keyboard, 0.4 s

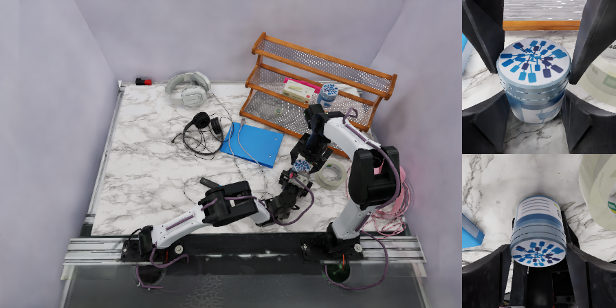R 272 890 456, 0 100 2, 78 1 -63, 63. L 266 934 446, 46 -2 89, 89 -2 -47, 61. Camera 956, 0 87 49, 100 -1 0

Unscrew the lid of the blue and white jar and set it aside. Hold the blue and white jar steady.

R> a2 f1 w1 q17 x41 L> x41
